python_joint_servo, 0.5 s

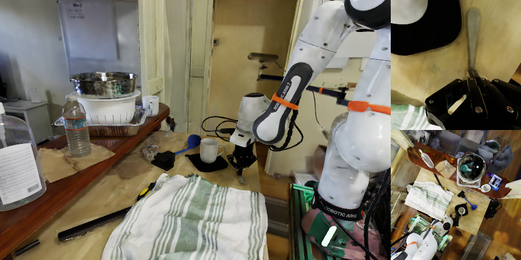R joints -2 -7 -26 -168 -20 166 -130, 313 -146 19, 5 -7 -100, -85 -52 0, 6. Camera 226 639 507, 33 -87 -37, -93 -37 5
arm.servo_j([-0.038, -0.123, -0.457, -2.940, -0.354, 2.899, -2.277])
arm.gripper.move(0.006)

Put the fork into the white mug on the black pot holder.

arm.servo_j([-0.058, -0.289, -0.446, -2.935, -0.390, 2.730, -2.262])
arm.gripper.move(0.000)
